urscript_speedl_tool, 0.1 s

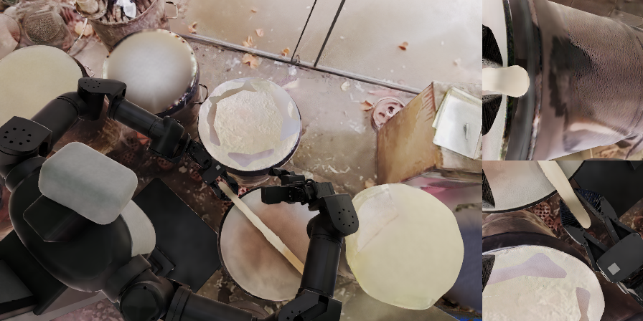R 101 1075 197, -39 88 28, -4 -32 95, 47. L -30 1211 171, 54 62 -57, 72 0 69, 27. Camera 1262, 0 97 25, 100 0 0

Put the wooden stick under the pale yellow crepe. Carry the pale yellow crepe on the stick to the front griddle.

speedl(in_tool([-0.006, 0.005, -0.004, 0.00, 0.00, 0.00]), a=5) # right
rq_move(125) # right
speedl(in_tool([0.002, 0.004, 0.006, 0.00, 0.00, 0.00]), a=5) # left
rq_move(255) # left
